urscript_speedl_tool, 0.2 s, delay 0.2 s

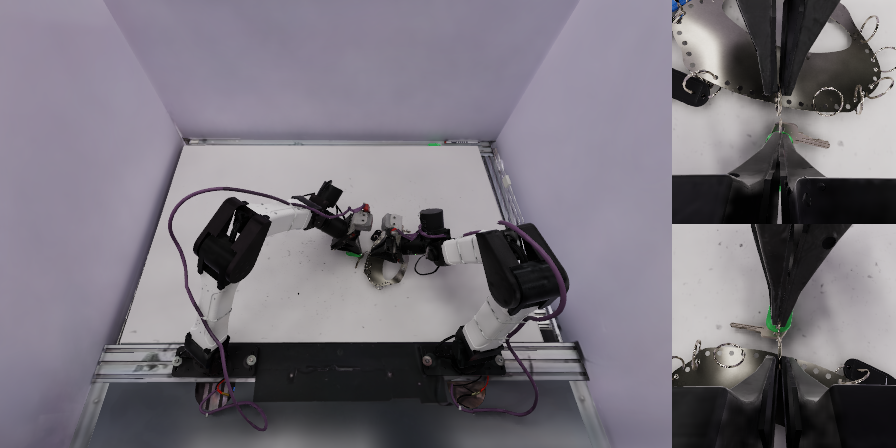R 113 815 399, -92 36 15, 16 1 99, 2. L 69 819 407, 82 52 -24, -19 -15 -97, 2. Camera 854, 0 86 52, 100 0 0

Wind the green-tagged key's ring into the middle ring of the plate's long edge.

speedl(in_tool([0.001, -0.003, 0.003, -0.03, -0.01, -0.01]), a=5) # right
rq_move(255) # right
speedl(in_tool([0.002, 0.000, -0.001, 0.00, 0.00, 0.00]), a=5) # left
rq_move(255) # left
